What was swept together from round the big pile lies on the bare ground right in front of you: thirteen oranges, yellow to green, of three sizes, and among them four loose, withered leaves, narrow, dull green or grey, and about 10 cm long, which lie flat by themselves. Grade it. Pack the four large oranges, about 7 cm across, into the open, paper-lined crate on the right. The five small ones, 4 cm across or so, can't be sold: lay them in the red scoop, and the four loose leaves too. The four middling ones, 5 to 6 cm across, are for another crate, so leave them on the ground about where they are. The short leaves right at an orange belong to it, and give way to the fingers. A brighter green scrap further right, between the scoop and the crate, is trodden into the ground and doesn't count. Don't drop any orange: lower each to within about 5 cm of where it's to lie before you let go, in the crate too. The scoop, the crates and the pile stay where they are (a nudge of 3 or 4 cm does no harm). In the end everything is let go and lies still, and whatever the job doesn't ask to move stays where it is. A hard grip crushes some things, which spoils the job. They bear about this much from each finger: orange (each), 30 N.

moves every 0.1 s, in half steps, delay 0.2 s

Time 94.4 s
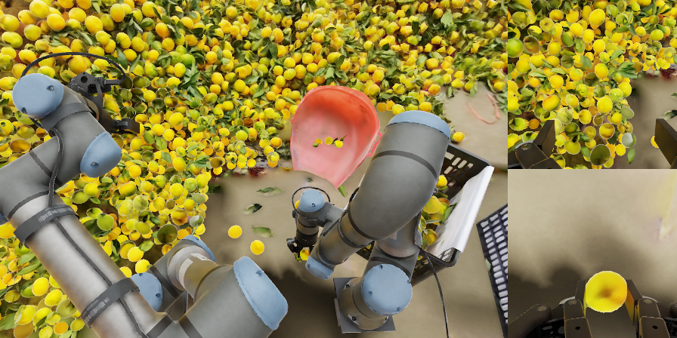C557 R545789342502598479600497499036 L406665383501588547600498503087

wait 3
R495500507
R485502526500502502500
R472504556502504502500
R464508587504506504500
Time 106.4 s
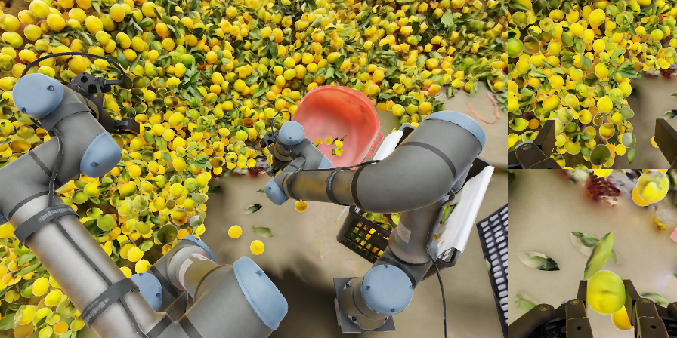C557 R526767430495598518585495552034 L406665383501588547600498503087

R616586650499524494500
R634596631498522496500
R655606623498524496500
R642596610498520496500
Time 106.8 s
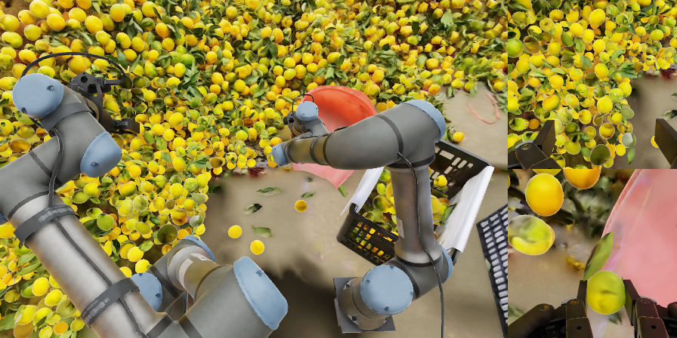C557 R550785461501598518592492537034 L406665383501588547600498503087

R636592581498518496500
R632588565500516496500
R660604574500520496500
R601566539500512498500
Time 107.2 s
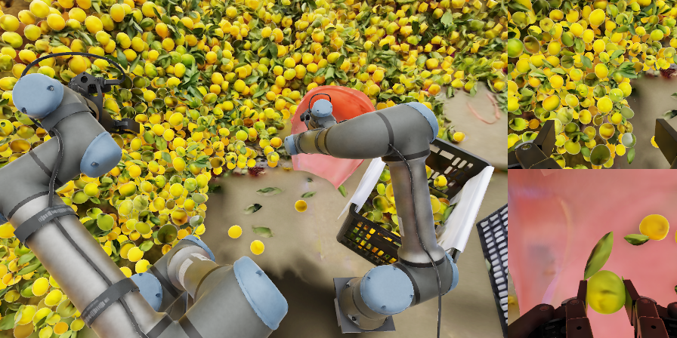C557 R577803477506598516596490525034 L406665383501588547600498503087

R546530517
R512508503
hold
hold
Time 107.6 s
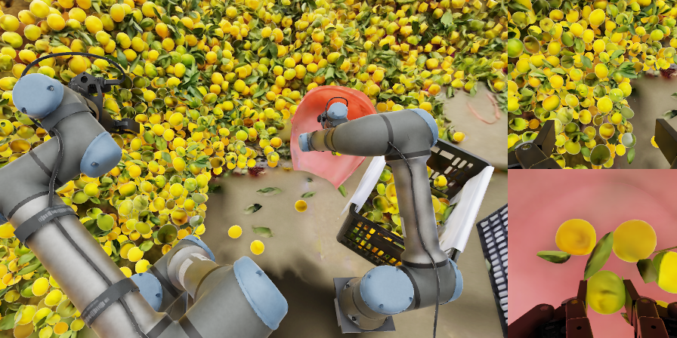C557 R586809481507598516597490521034 L406665383501588547600498503087

hold
R500500500500500500510
R500500500500500500510
R497476494500500500509
R495450489
